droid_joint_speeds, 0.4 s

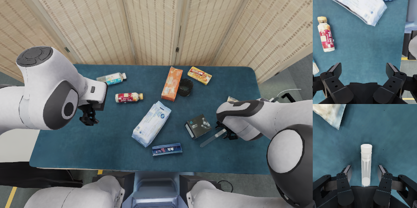R joints -15 10 -6 -155 19 153 -28, 329 -367 21, -12 18 -97, -83 -56 0, 50. L joints 0 -41 0 -153 -1 112 45, 328 244 310, 0 -1 -100, -100 0 0, 85. Camera 135 -14 865, 39 3 -92, 5 -100 -2

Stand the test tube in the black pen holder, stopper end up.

[0.00, -0.20, -0.06, 0.00, -0.16, -0.19, 0.11, 0.41, 0.00, 0.00, 0.00, 0.00, 0.00, 0.00, 0.00, 0.00]
